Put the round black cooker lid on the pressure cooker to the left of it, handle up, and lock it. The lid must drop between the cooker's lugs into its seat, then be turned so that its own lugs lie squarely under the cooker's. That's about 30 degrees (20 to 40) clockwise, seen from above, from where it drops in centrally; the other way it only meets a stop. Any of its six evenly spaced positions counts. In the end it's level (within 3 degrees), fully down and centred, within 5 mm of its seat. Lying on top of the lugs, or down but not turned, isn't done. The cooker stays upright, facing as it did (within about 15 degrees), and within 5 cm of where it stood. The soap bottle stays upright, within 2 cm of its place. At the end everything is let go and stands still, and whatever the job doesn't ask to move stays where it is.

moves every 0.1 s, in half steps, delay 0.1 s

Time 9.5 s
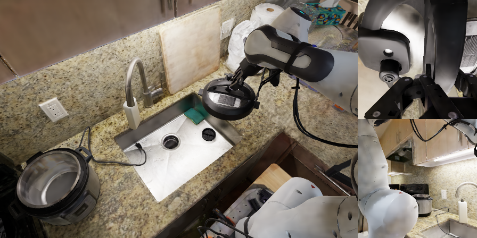C553 R549650404463592512465498406028e593571280

R345472377507514505490
R346478381507514505490
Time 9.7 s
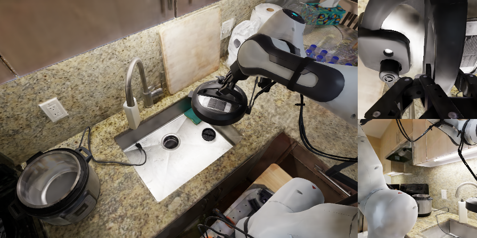C553 R538645394463592514463499407028e597573271

R346482385504514504490
R348482388504514504490
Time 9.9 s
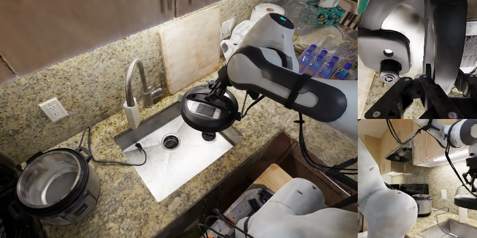C553 R526643385463592515460499408028e599575265

R345484391505514506490
R339484395503514508490
